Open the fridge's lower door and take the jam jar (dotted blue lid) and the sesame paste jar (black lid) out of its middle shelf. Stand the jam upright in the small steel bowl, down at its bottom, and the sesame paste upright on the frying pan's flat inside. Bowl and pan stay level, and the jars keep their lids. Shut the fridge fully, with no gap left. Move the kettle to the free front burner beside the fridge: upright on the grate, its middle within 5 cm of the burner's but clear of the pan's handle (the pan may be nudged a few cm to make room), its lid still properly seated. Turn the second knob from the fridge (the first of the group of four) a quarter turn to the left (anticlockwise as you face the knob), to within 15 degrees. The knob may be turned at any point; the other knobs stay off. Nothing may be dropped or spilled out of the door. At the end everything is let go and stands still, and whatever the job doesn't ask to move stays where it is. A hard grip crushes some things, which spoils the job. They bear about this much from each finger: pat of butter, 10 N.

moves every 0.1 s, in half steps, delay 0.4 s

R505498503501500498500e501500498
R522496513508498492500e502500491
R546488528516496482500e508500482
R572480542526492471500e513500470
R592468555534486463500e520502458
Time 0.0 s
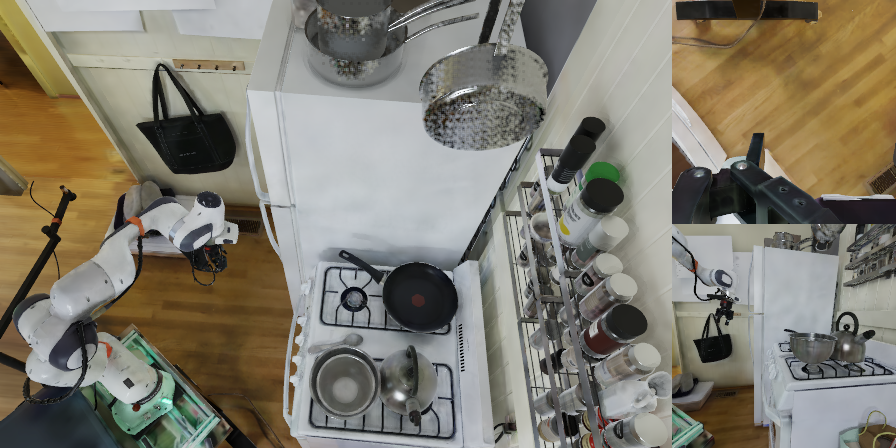C558 R398844419478597491427490567087e343756330

R601454567543482456500e526504446
R603442575548478455500e534506438
R597432583554476453500e543508434
R586428588555474455500e553512433
R570430590556472459500e563514437
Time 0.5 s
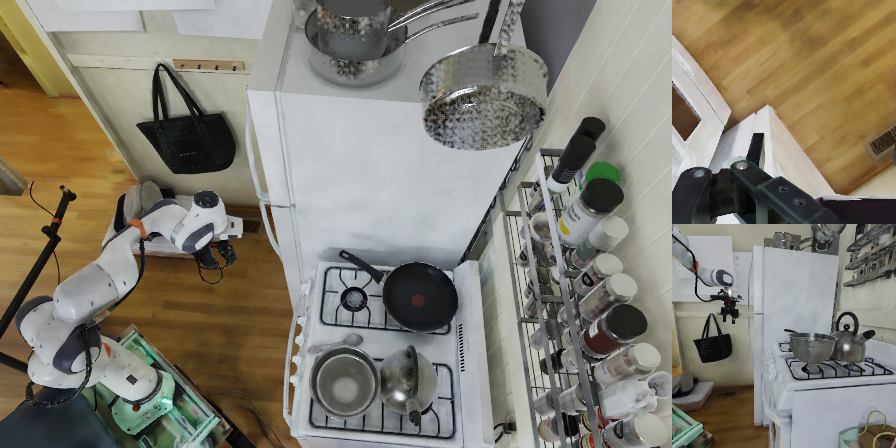C558 R410842428492600504424492564087e346756328

R551438588555470464500e570518443
R533446584549468467500e575520452
R517458574545470472500e575522461
R504466565538472478500e568522468
R494476551531476484500e560520475
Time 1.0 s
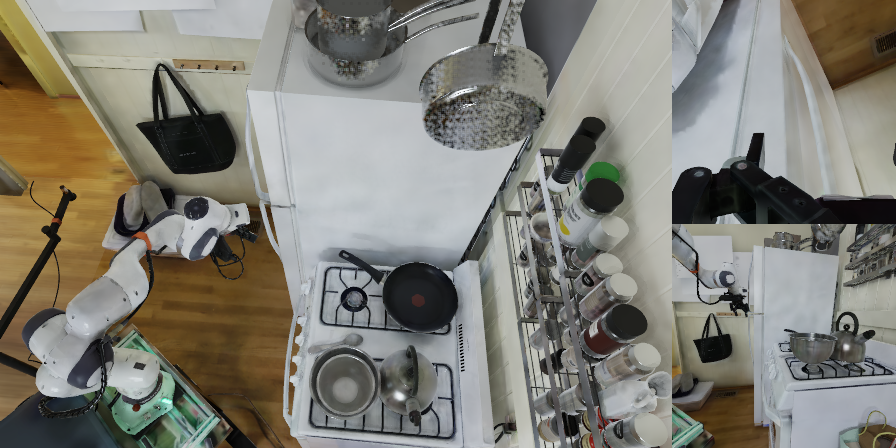C558 R430830445519591538415497552087e354757321

R490484533522482490500e544516479
R490488517513486495500e530512480
R489492505507490496500
R492492500503492497500
R494494500501494498500
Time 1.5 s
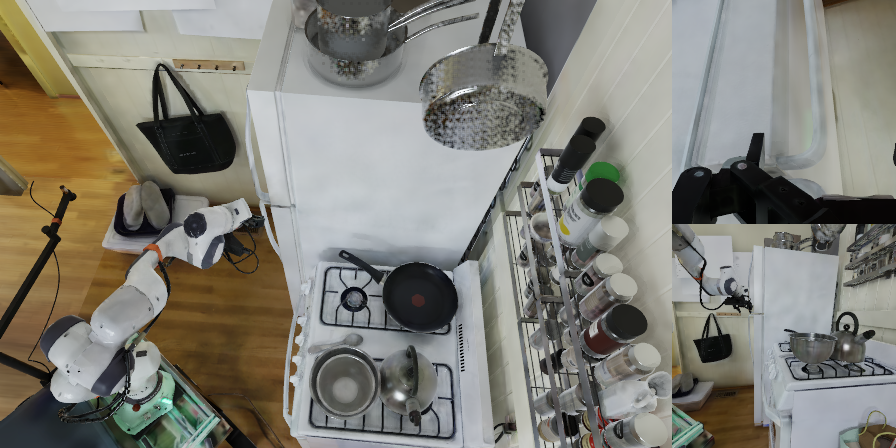C558 R435823459526574562408500539087e365759317

R494494500502494500500
R496496499
R495498497
R497498497
hold
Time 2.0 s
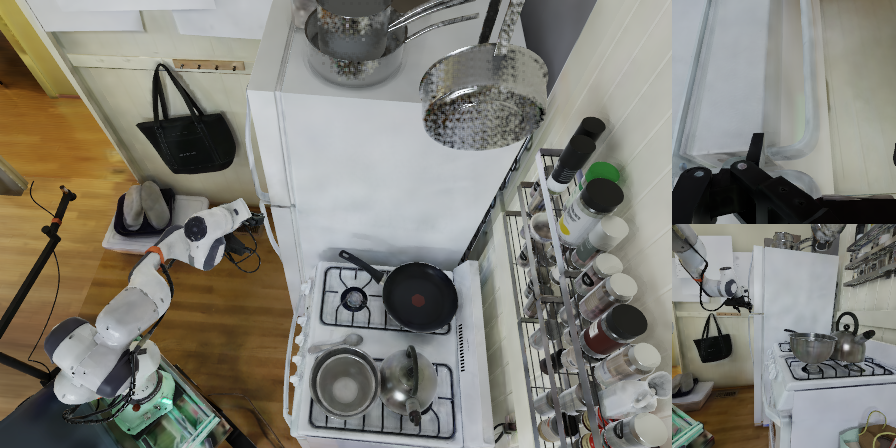C558 R434822461526571565407500536087e367760317

hold
hold
hold
hold
hold
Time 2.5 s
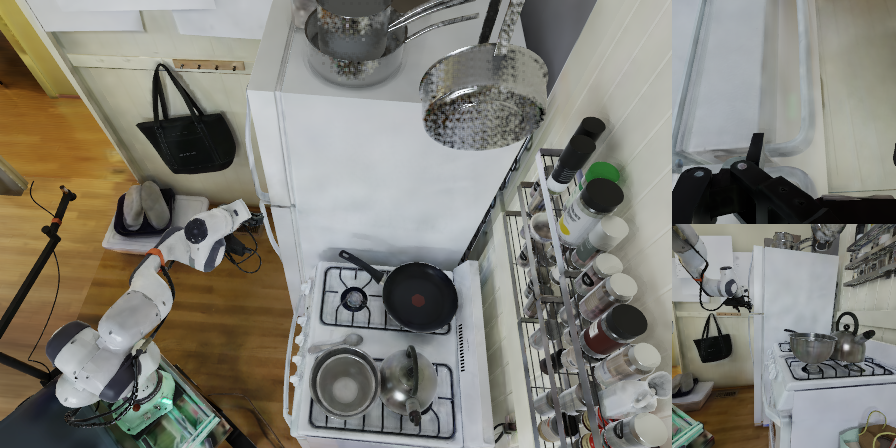C558 R434822460524571567406499534087e368761315

hold
R504512509498502499490
R509522518498502499490
R514544540498502499469
R521560559500502498476
R526564570501502498476
R531562575501504496487
R534550570500504494500
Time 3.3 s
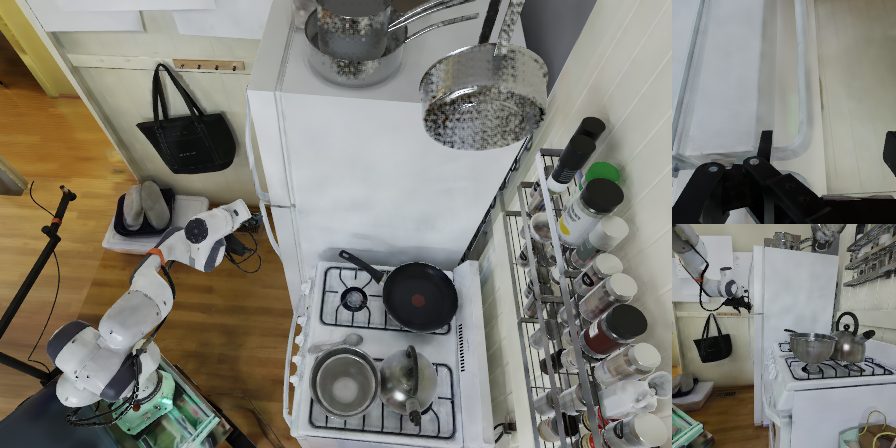C558 R433823461523571566406499534075e369761316

R534538564500504494500
R525518549500506494500
R516502537502506493500
R502488526502506493500
R493482520505506495500
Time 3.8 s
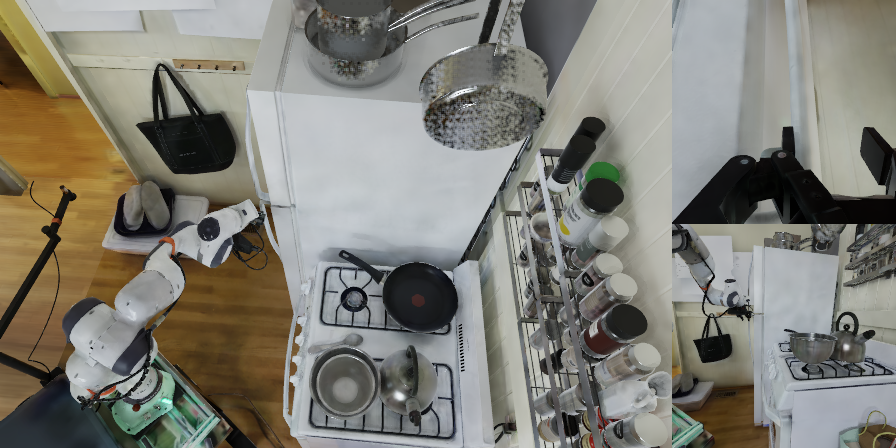C558 R435838471521572566406497533050e372761330

R480480519505508497500
R468480520505510497500
R447480528506512499500
R432480532506514499500
R419480537506516499500
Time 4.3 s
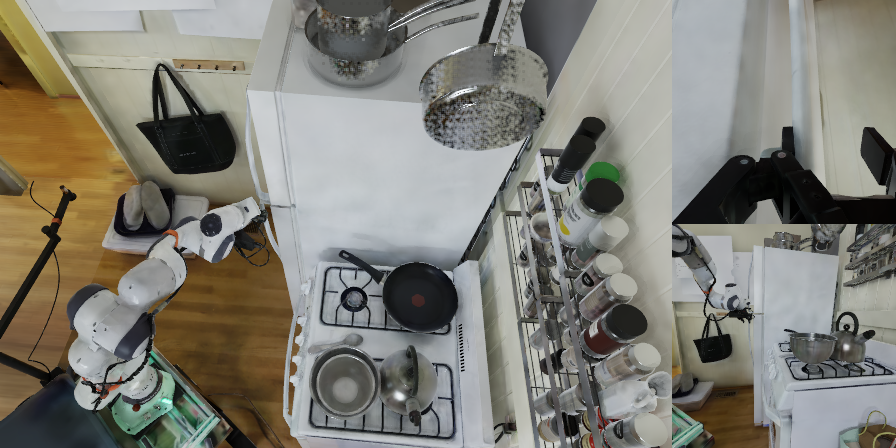C558 R436842475523573565406500534050e371761339

R413480540505518497500
R408486544503520497500
R408494544503522497500
R399500550504526499500
R390500556504528499500
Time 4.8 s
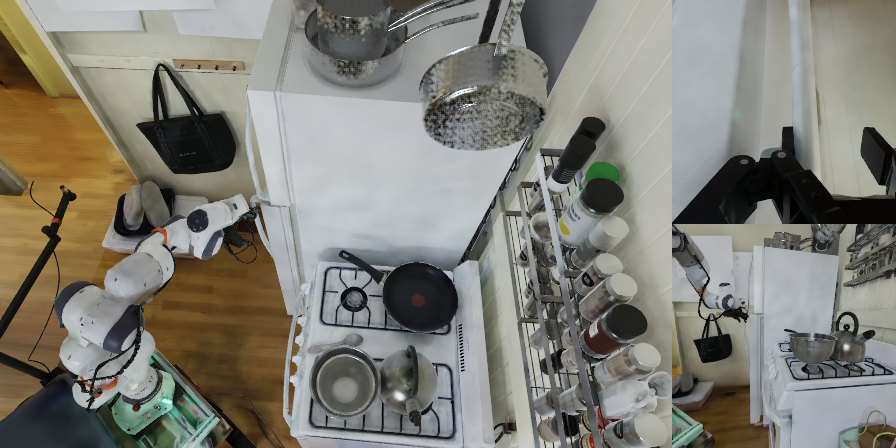C558 R426841479525572564407499538050e364759341

R381502567502530501500
R371502578500532502500
R368502589500534502500
R365504596500534500500
R366506606501532498500
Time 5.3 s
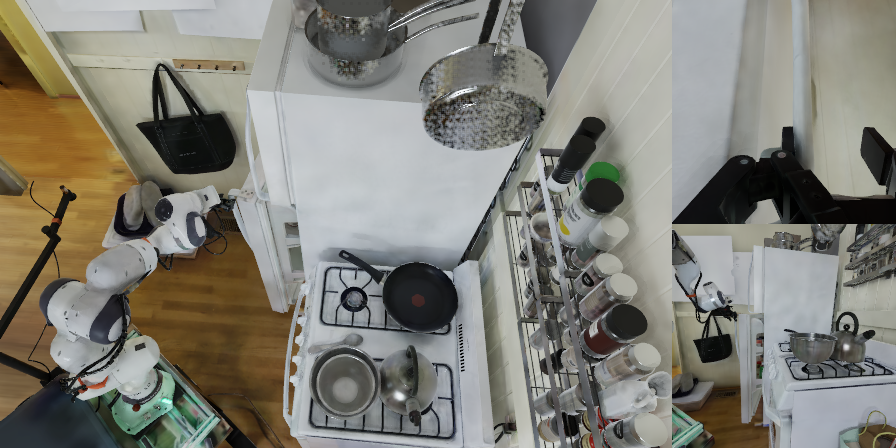C558 R405839487533571562412501547050e355758345

R368506614501532498500
R373508620501532498500
R377510626502532500500
R379512633502532500500
R382514639502532500500
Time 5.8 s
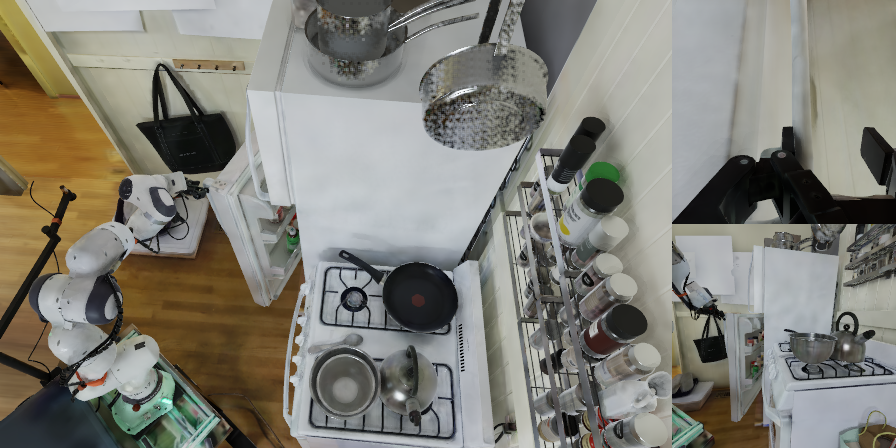C558 R380838500543571556420500560050e345759354

R389516641502532500500
R395518642502530500500
R383532608490520511500
R368546572480508526500
R370556516468482535493
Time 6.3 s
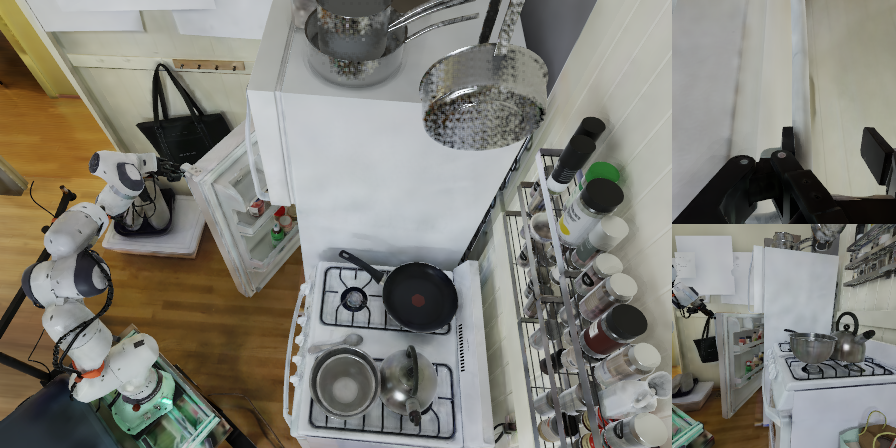C558 R357837519551571548431501572050e330768371

R382554472458460539493
R440542426461448534486
R487530392465446532492
R555518358475450523484
R600512339486454518491
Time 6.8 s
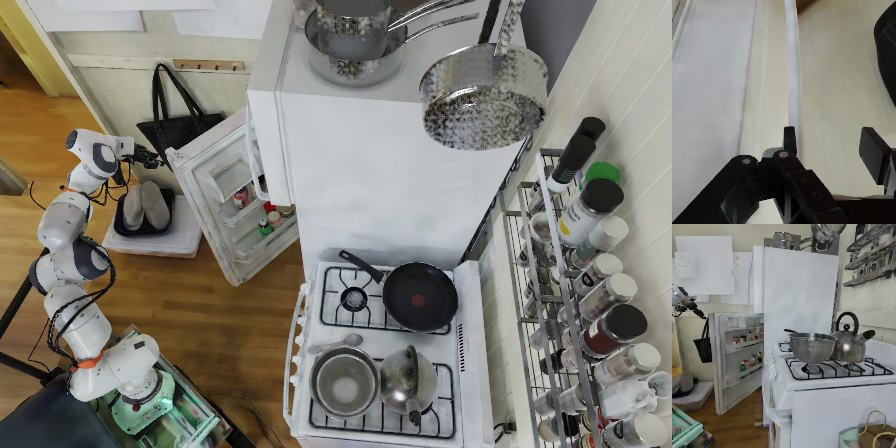C558 R332840531546579540433501574045e321781385

R632510319493458514482
R644510303497458511489
R654508301500456508481
R660504305501454506490
R651488380509452504488
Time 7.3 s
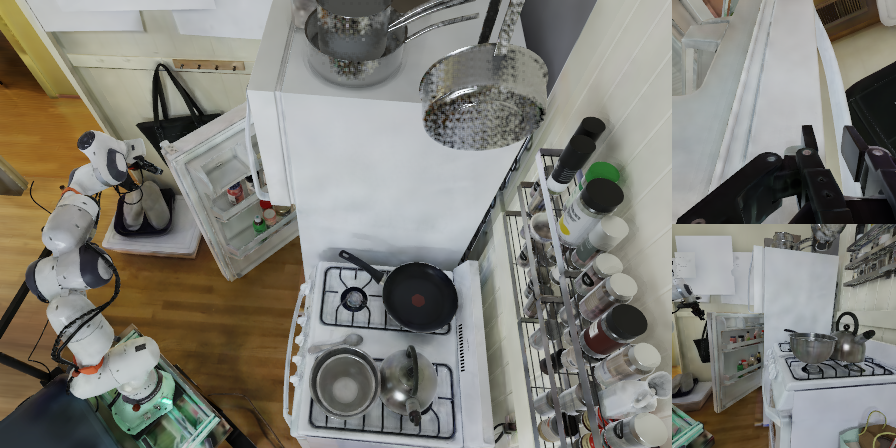C558 R338840517526589537414504551023e331770373

R643474454516452504500
R605470523519458503500
R579474569518466500500
R530490577516478498500
R495500578514488497500
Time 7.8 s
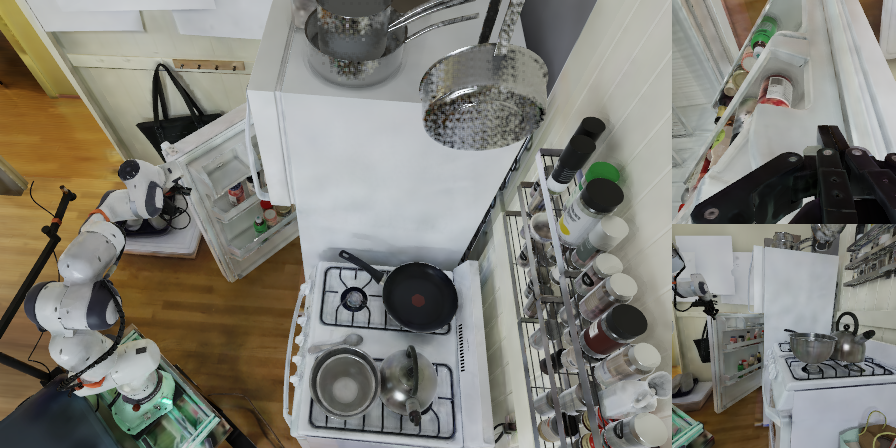C558 R370837490514589543403502526001e348757347

R477510565511496495500
R472512552510500498500
R484512535506502499500
R494510524
R502508518
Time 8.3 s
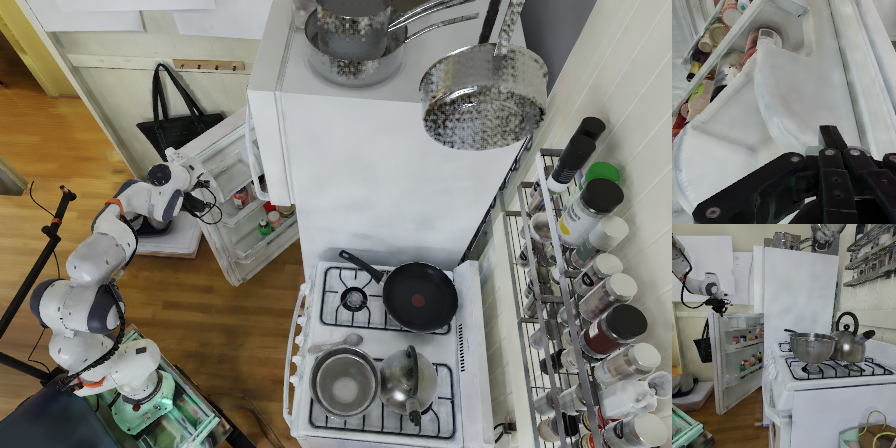C558 R381831496504584554400500507000e350758348

R504506516
R494506518
R494506518
R496506517
R499506513
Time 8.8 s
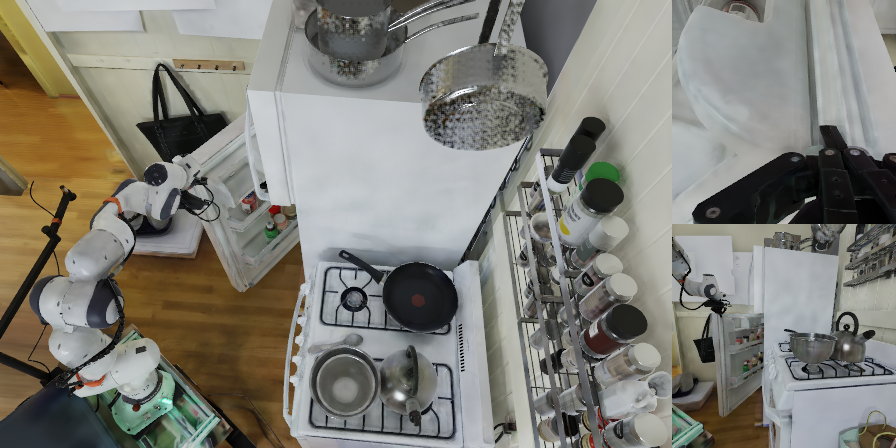C558 R379831499505583556400502506000e348758350

R504506507
R507504502
R510502498
R509498496
R505498495
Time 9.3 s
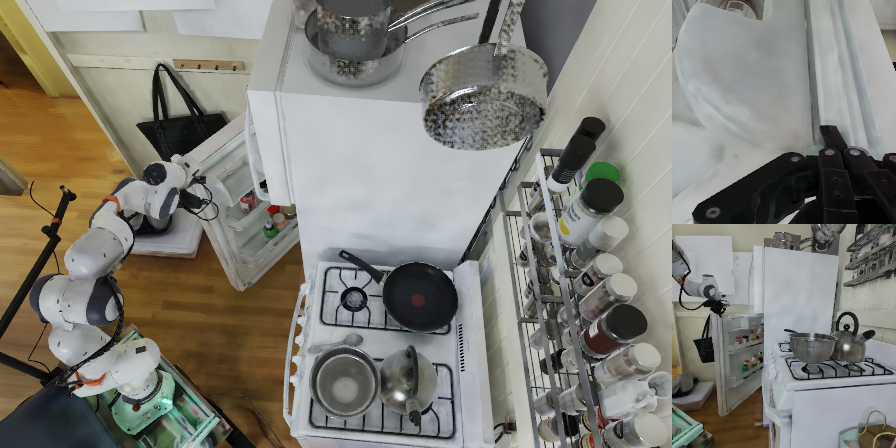C558 R377832501504582557400501507000e348758352

R501498496
R495498495
R493498496
R493498496
R493498496
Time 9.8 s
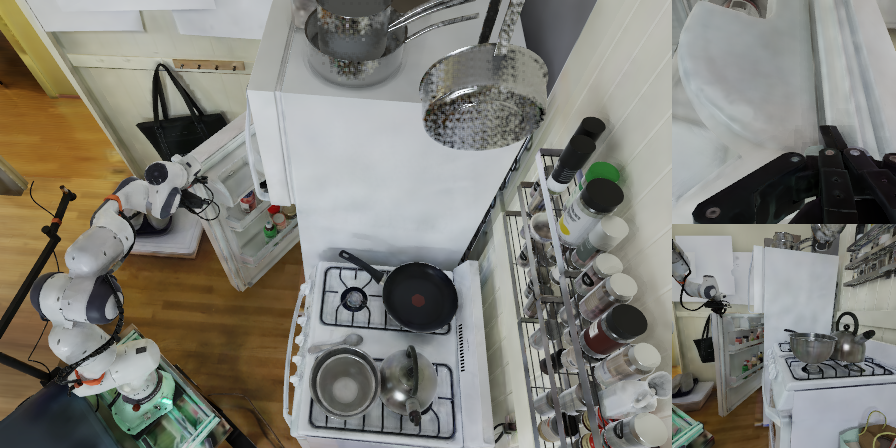C558 R379832502505582557400501508000e347759353

R493498496
R495498495
R497498495
R499498494
R499500494
R499502496
R499502496
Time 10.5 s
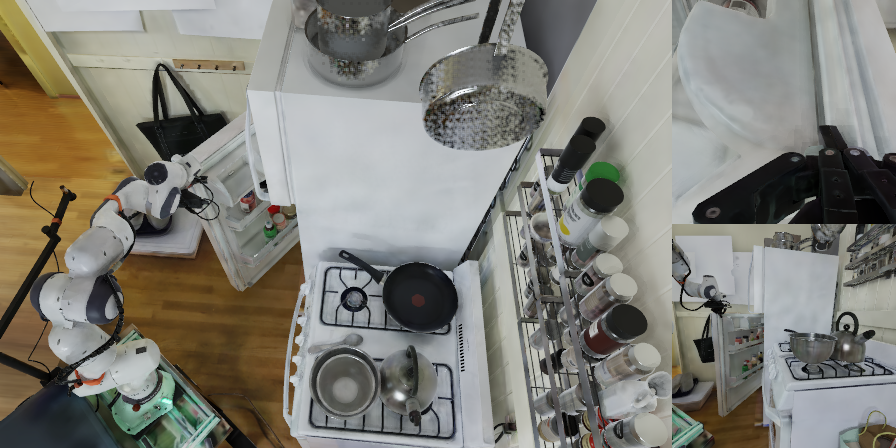C558 R379832502505582557400501508000e347759353

R499504496
R499504496
R499504496
R499504496
hold
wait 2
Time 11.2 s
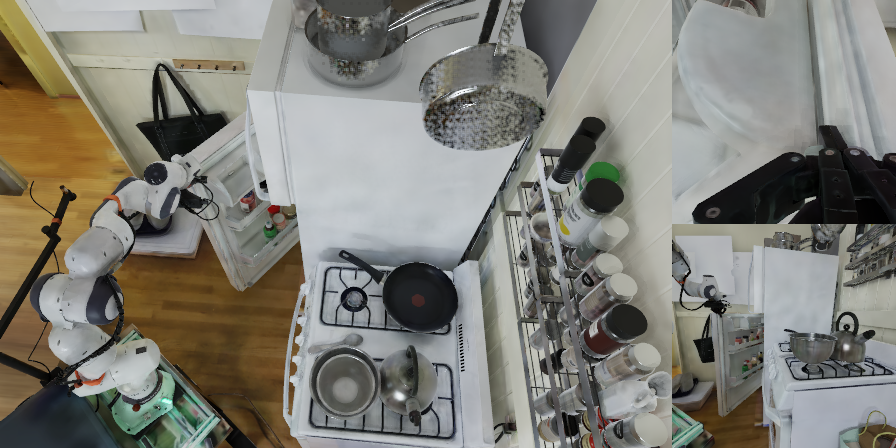C558 R378832502505582557400500508000e347759353

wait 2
R492498508
R482498517502500500500
R456498538504498501500
R433496560506498500500
R414496583510496500500
R401496605513494501500
R398498620515492500500
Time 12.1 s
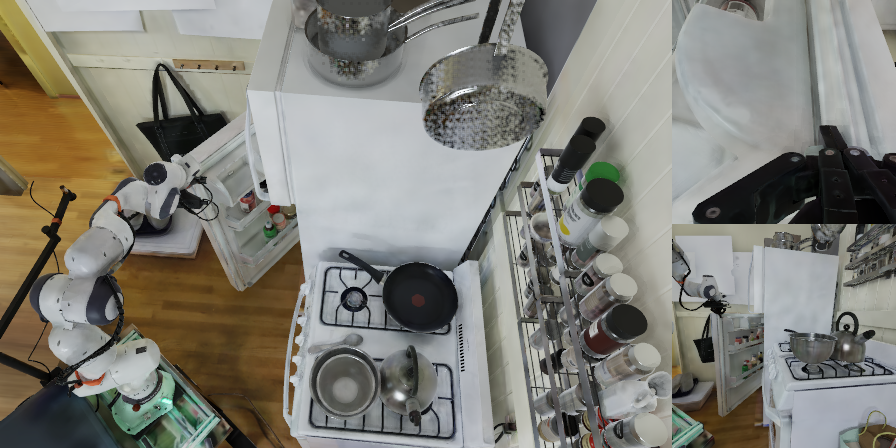C558 R377832501504582557400501507000e347759353

R403500630516490500500
R412502633516490498500
R420504635517488496500
R431504637517490496500
R438506639518490498500
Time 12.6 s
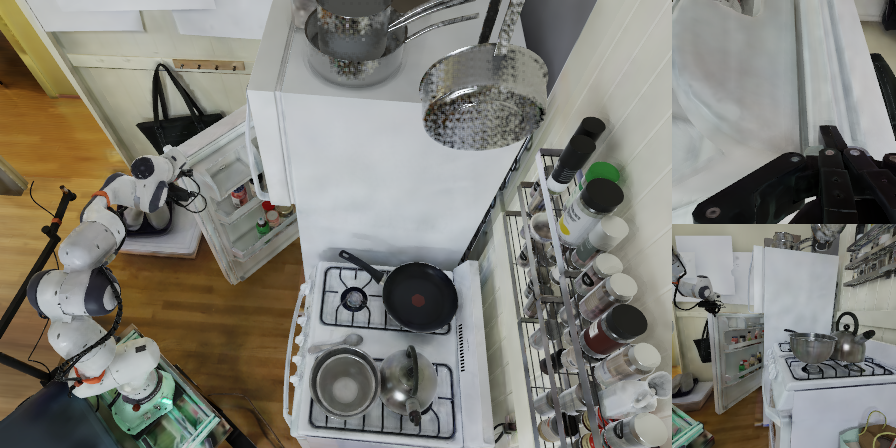C558 R362831511500580560400499502000e343761358

R446506639518490498500
R453508640520490497500
R461508633520492497500
R468508628518492500500
R476510619518494500500
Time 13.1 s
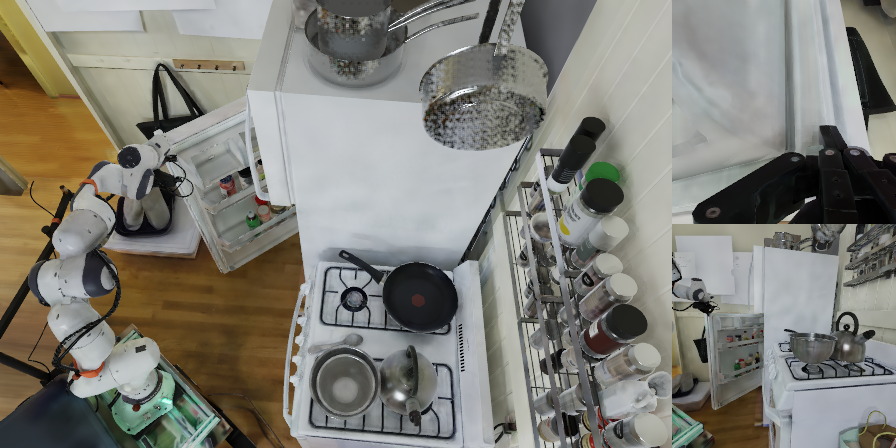C558 R343831528495576565400498495000e335767371

R485510611516494500500
R490510601515496500500
R497510596515496500500
R503510586513496501500
R507510579513498501500
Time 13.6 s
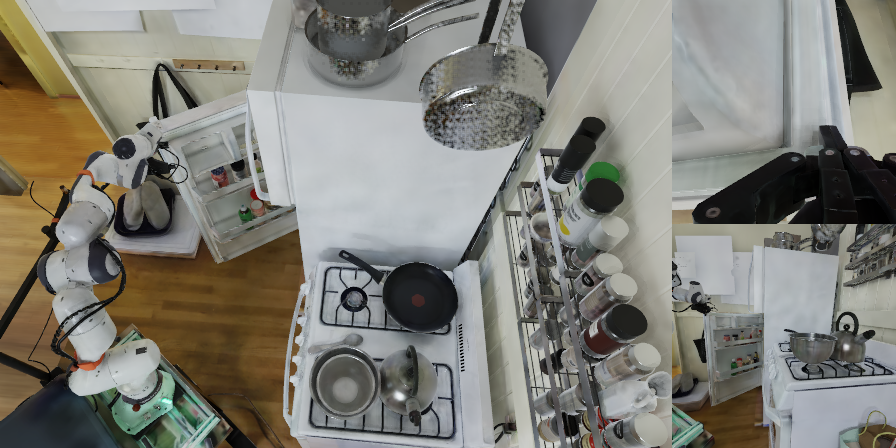C558 R332830544492571570401499489000e331776383

R512510571511498501500
R516510564509500502500
R519510559507500502500
R522510554507500502500
R529512534505500505500
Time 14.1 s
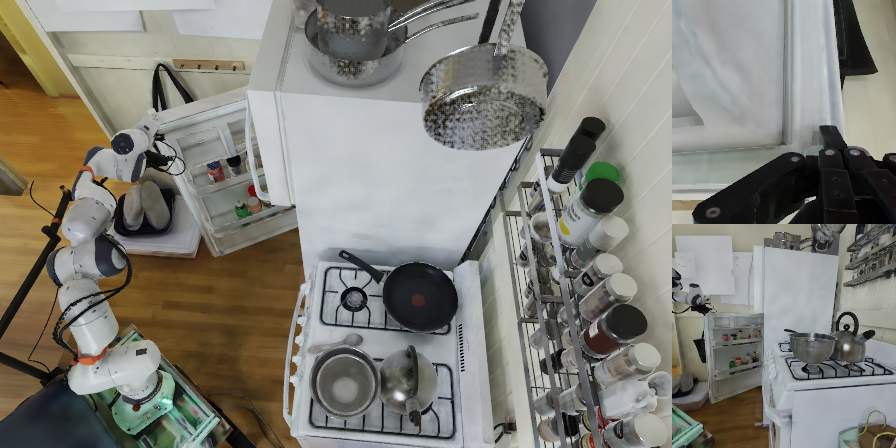C558 R326830555490568573401501486000e330784391

R537514516505500505500
R549516475505494505500
R561520439505490503500
R577524388505484503500
R581526346502480501500
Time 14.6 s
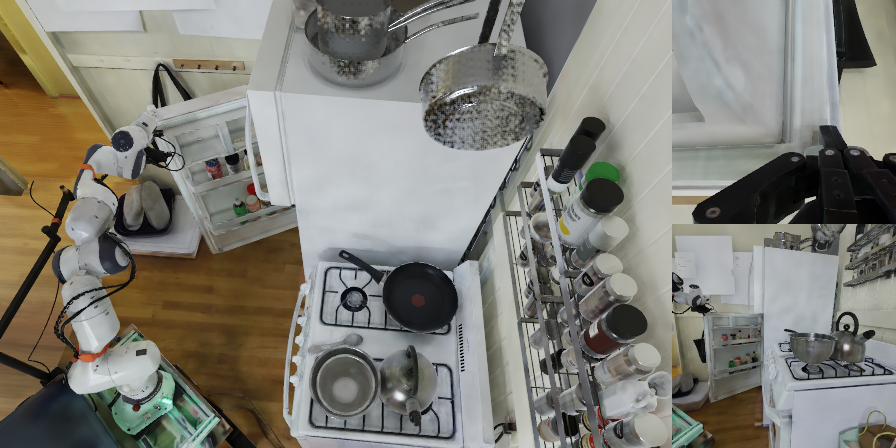C558 R324830559489566574401501484000e330788394

R578528309502476501500
R574530286502474500500
R598558308501476498514
R627584338501478496506
R649616403499482496511
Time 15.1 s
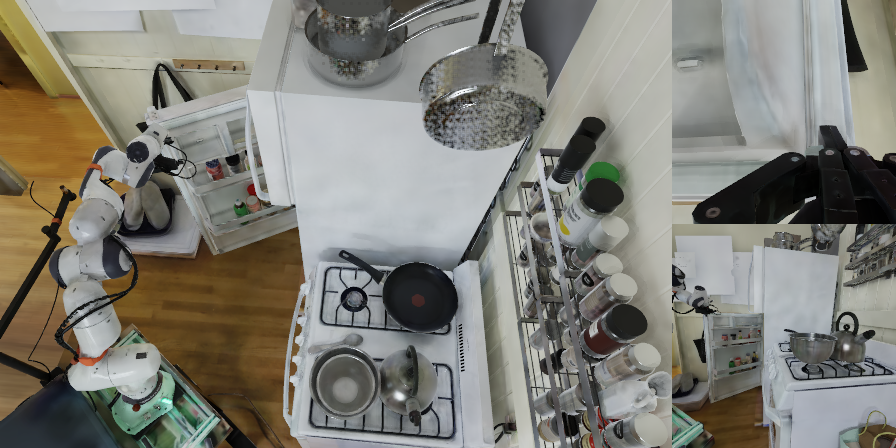C558 R333832549481564575403499476000e336779387

R661634460499486496500
R664642504500490498513
R663646533500492498507
R658644562502494500519
R654640581504496501513
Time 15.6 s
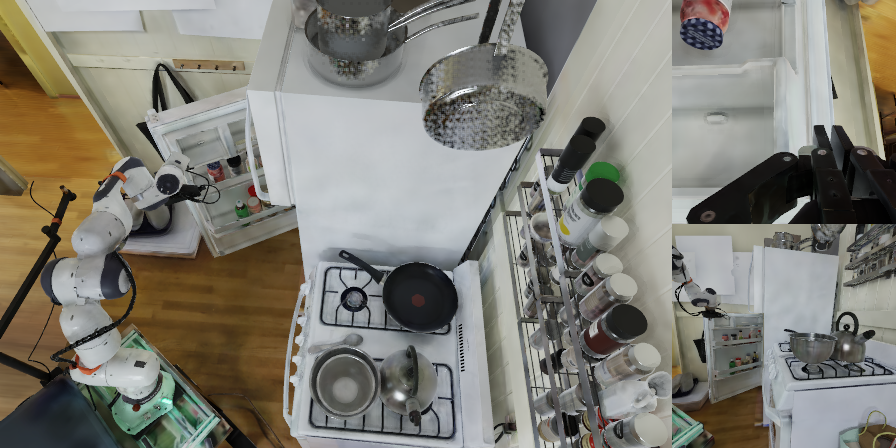C558 R351842522470564571408499462011e347766370

R619618606504498501535
R586600623504502501525
R546576635506504500540
R520560639506504500539
R507546628502506501534
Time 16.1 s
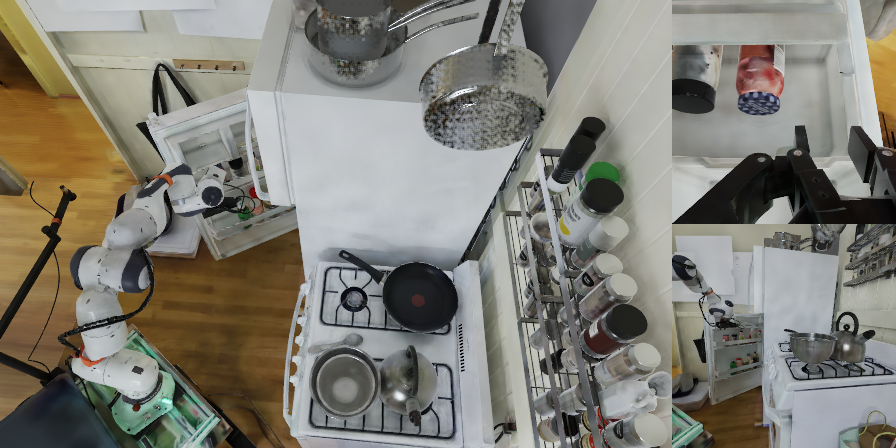C558 R376865523466566567410499456034e356775381

R502538615502506501524
R507532593500506500515
R506522581502506501500
R508514564503508503500
R516512548503508503500
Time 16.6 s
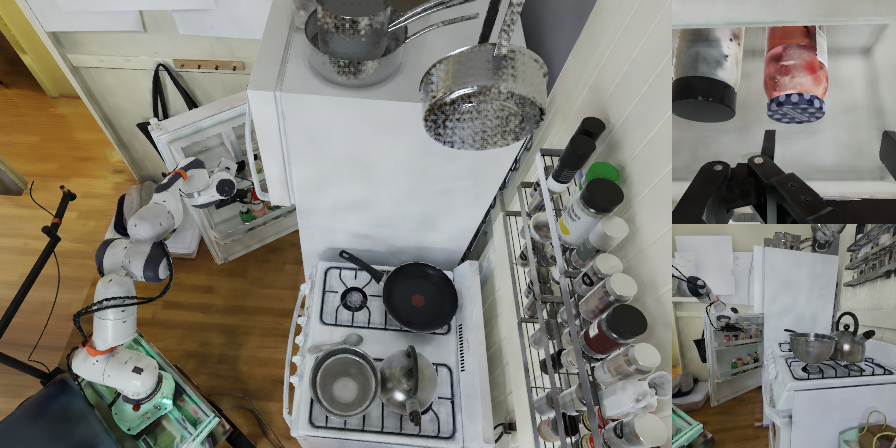C558 R379874542466565568411500455077e360791396

R526514531502508501500
R533520518500508502500
R536524512500508500500
R533528510498506500500
R529526509
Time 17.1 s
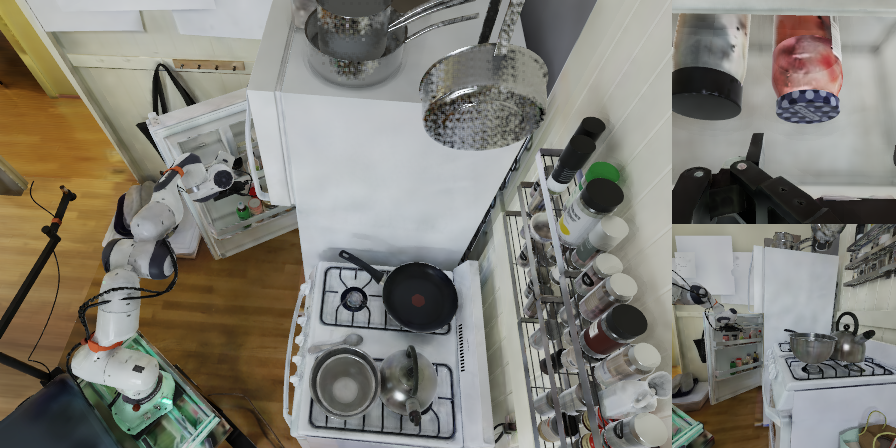C558 R375875551465565568411500455087e359800402

R520518507
R512508505
R505498503
R500492500
R498492499
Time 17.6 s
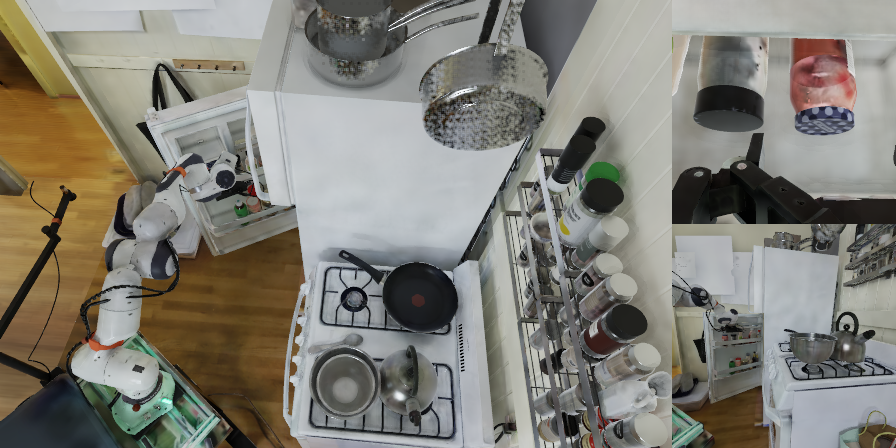C558 R379877553467565569410500457087e359803403

R497496497
R497498495
R497500495
R497500495
R497500495
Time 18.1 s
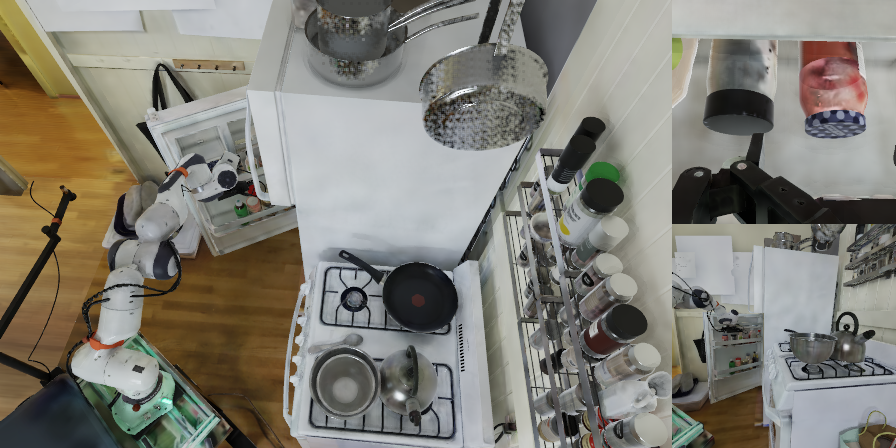C558 R380878554468565569409500458087e360805404

R497500495
R497500495
R499500494
R499500494
R499500494
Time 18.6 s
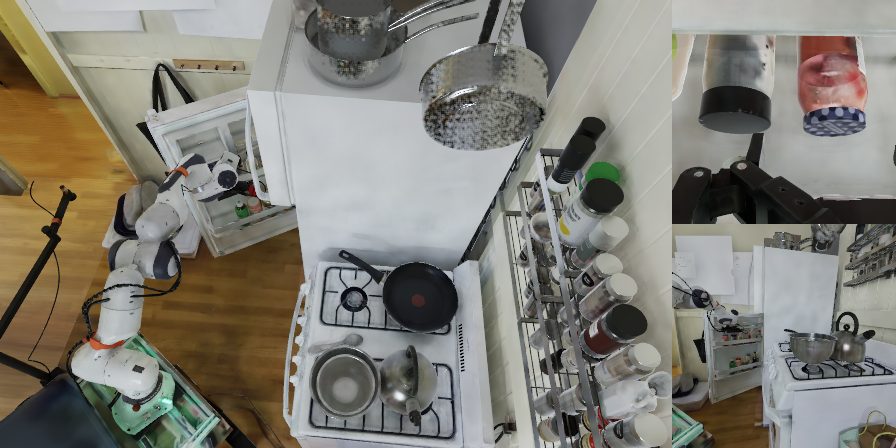C558 R380878554467565569410500457087e360805404

R499498496
R499496496
R500496498
hold
hold
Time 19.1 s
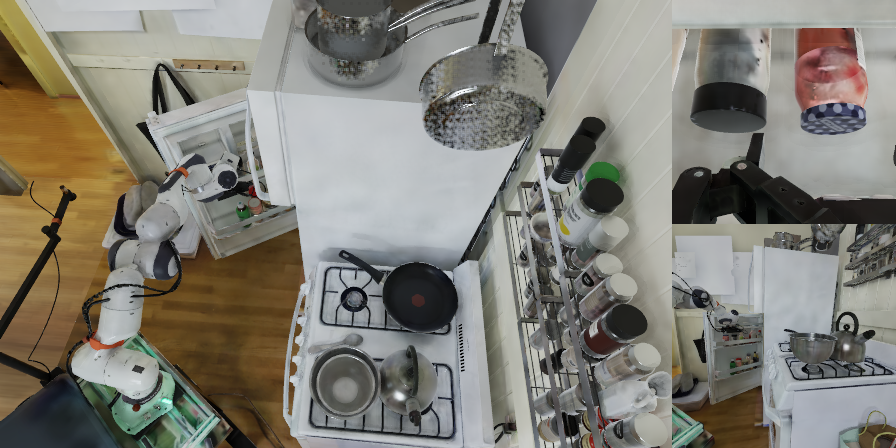C558 R380878554467565569410500457087e360805404

hold
R497498503
R489502497506504500500
R480508493509506502500
R474538496520516507493
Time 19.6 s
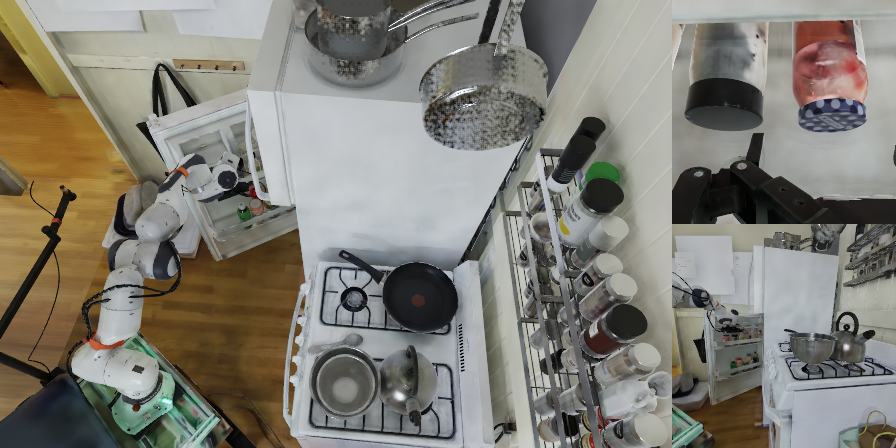C558 R380878553467565569410499457087e360804404

R475566498529524509493
R490594509531526509495
R506614517527528508500
R519596528517520504500
R526576539511516501500
R533550539508512500500
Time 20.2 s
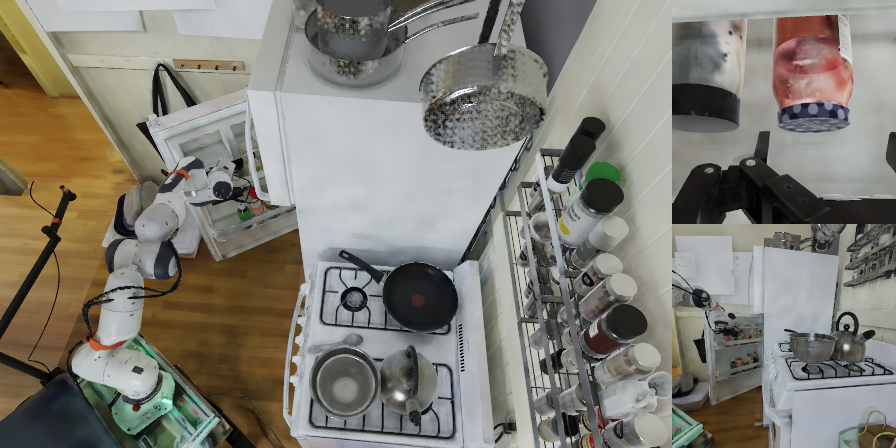C558 R374881553468556577407499462079e360804403

R532534535506512499500
R532526527506510499500
R532520521503510497500
R531516517503510497482
R531516515503508497482
